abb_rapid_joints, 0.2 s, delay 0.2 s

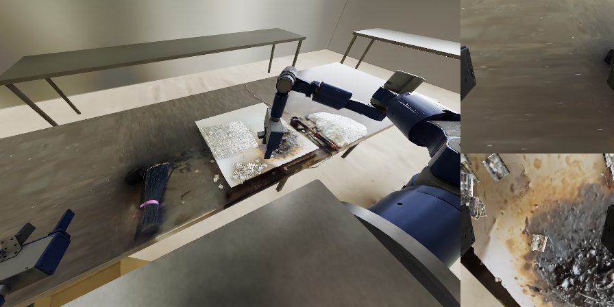R joints -17 42 22 -93 79 99 -20, 461 -380 77, 0 0 -100, 88 -48 0, 85. L joints -71 -12 166 -153 76 83 -104, 450 398 135, 93 0 -36, -1 -100 -1, 86. Torso joints 557. Base. Head -25 50. Camera 114 -28 594, 58 -28 -76, -42 -91 0
T_ROB_R: MoveAbsJ [-16.8,41.6,21.7,-92.9,79.4,99.1,-19.6], vmax, fine, tool0;
T_ROB_R: g_MoveTo 85.4;
T_ROB_L: MoveAbsJ [-70.6,-12.1,165.6,-152.6,75.8,83.0,-103.6], vmax, fine, tool0;
T_ROB_L: g_MoveTo 86.0;
Set_torso [556.9];
Set_base [0.0,0.0,0.0];
Set_head [-24.9,49.9];

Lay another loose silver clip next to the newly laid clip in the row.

T_ROB_R: MoveAbsJ [-17.4,38.0,21.7,-94.6,79.7,98.4,-16.3], vmax, fine, tool0;
T_ROB_R: g_MoveTo 86.0;
Set_base [0.0,-0.1,0.0];
Set_head [-24.9,49.7];
